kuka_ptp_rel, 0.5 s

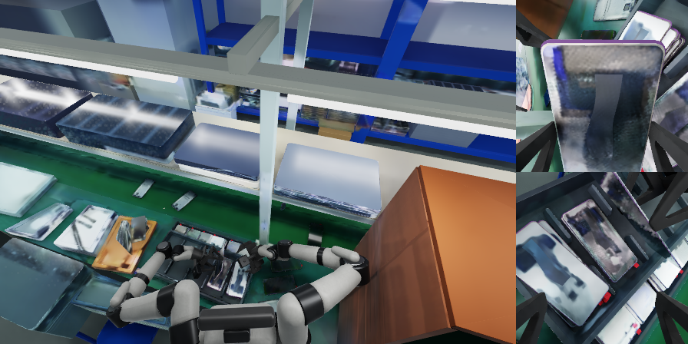R joints -67 56 -90 -119 9 -3 -30, 303 12 186, -4 68 -73, 83 43 35, 88. L joints -13 66 -27 -104 -21 -73 -38, 307 134 159, -19 -84 -51, -33 55 -77, 75. Camera -104 -43 1264, 67 -3 -74, -4 -100 0

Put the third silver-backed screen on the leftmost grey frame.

R: PTP_REL {A1 7.52, A2 -1.84, A3 5.79, A4 7.18, A5 -1.10, A6 -17.81, A7 2.54}
R: GRIP(90.0)
L: PTP_REL {A1 3.30, A2 -0.65, A3 -2.56, A4 5.91, A5 10.68, A6 -1.47, A7 6.67}
L: GRIP(62.9)
